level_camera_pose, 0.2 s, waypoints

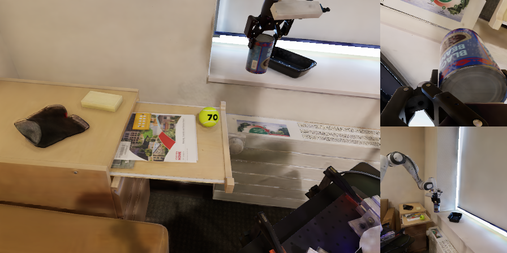R 254 307 796, -3 98 21, -97 3 -24, 74. Camera 458, 4 64 77, 100 -7 0
R564577449497598521403503476074

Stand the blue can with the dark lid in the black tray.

R569574456495598519402500478034
